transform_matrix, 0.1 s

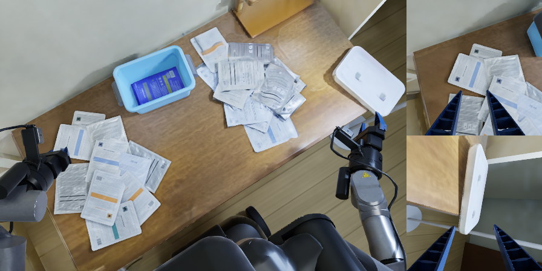R 111 -709 74, 52 -76 -39, 18 -35 92, 62. L 532 201 159, 54 -20 -82, -34 -94 0, 39. Camera 191 -97 1009, 18 -11 -98, -53 -85 0
right matrix: 0.835 0.182 0.520 0.111 0.549 -0.351 -0.759 -0.709 0.044 0.919 -0.392 0.074; gripper: 0.062
left matrix: 0.768 -0.343 0.541 0.532 -0.280 -0.939 -0.197 0.201 0.576 0.000 -0.817 0.159; gripper: 0.039

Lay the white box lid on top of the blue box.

right matrix: 0.881 0.197 0.429 0.097 0.472 -0.381 -0.795 -0.753 0.007 0.903 -0.429 0.051
left matrix: 0.767 -0.343 0.542 0.532 -0.281 -0.939 -0.197 0.201 0.576 -0.002 -0.817 0.159; gripper: 0.040
